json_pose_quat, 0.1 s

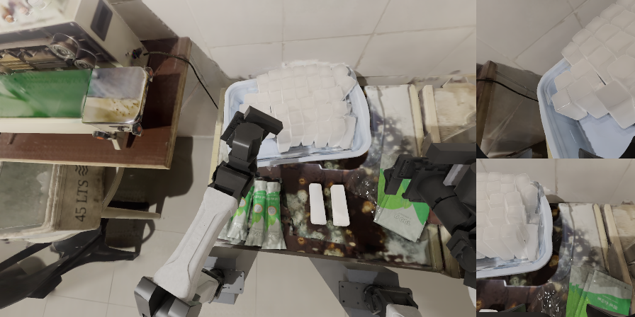R 335 -259 217, 74 -3 -67, -4 -100 1, 74. L 474 156 180, 86 9 -50, -23 -81 -55, 56. Camera 237 40 764, 24 19 -95, 4 -98 -18
{"right": {"position": [0.335, -0.259, 0.217], "rotation": [0.012, 0.913, -0.014, 0.407], "gripper": 0.074}, "left": {"position": [0.474, 0.156, 0.180], "rotation": [0.193, -0.831, 0.246, -0.460], "gripper": 0.056}}

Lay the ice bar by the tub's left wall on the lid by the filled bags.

{"left": {"position": [0.493, 0.149, 0.183], "rotation": [0.133, -0.842, 0.166, -0.496]}}
